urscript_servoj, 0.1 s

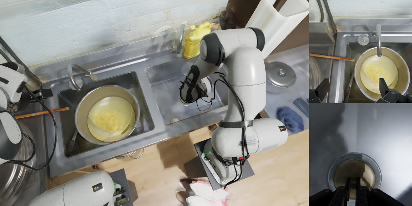R joints -7 53 -1 -132 -14 185 55, 432 -349 33, 0 0 -100, -76 -65 0, 13. L joints 4 -64 6 -159 3 124 6, 351 360 634, 49 0 -87, 1 -100 0, 89. Camera -31 50 1196, 38 -13 -92, -32 -95 0
servoj([-0.1296, 0.9294, -0.0178, -2.3057, -0.2396, 3.2317, 0.9566]) # right
rq_move(219) # right
servoj([0.0665, -1.1123, 0.1072, -2.7800, 0.0446, 2.1670, 0.1129]) # left
rq_move(1) # left

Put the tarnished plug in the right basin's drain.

servoj([-0.1296, 0.9295, -0.0178, -2.3057, -0.2396, 3.2318, 0.9575]) # right
rq_move(246) # right
